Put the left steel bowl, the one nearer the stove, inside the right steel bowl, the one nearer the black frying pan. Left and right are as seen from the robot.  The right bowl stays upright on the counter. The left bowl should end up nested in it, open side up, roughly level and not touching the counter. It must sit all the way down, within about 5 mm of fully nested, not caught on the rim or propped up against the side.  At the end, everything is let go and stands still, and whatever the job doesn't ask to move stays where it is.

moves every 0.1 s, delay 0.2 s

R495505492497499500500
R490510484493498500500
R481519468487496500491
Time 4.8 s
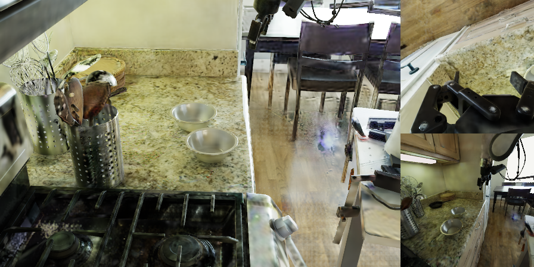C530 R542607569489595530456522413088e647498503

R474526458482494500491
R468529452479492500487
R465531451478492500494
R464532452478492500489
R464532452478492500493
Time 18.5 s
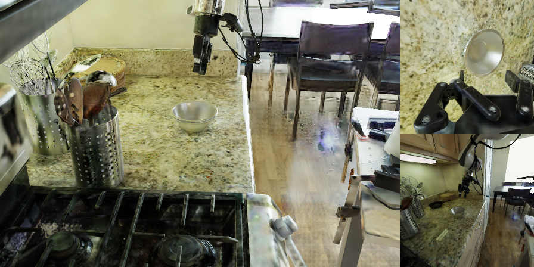C530 R497623551486589457480454413079e602514526

R501504504501500495500
R501504504500500495500
R501504504501500495500
R499503505500500496500
R496503504
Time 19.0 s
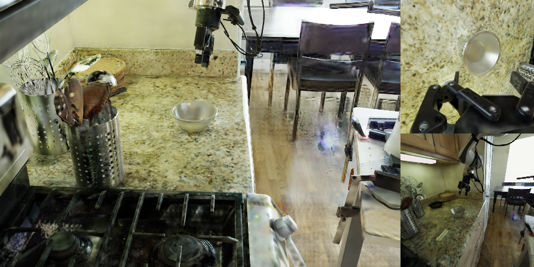C530 R499620551487589457479455413088e604513525

R496502503
R497502503
R499501502
hold
hold
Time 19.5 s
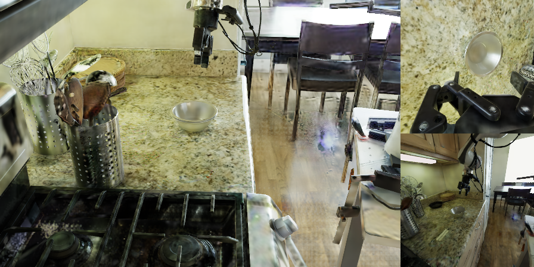C530 R498621552490590457478456413088e602515526

R501498499
R501499498
R501499498
R501499498
R501499498
R501499498
R501499498
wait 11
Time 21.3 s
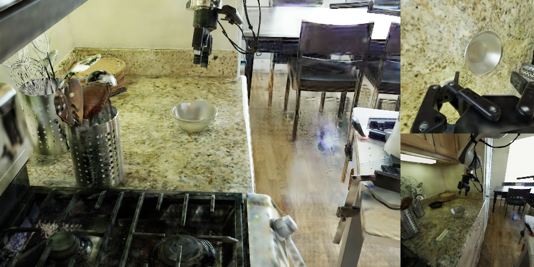C530 R498621552490590457478456413088e602515527

hold
hold
hold
hold
hold
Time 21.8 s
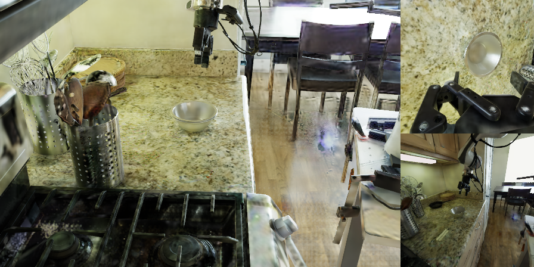C530 R499621552490590457478456413088e602515526

done
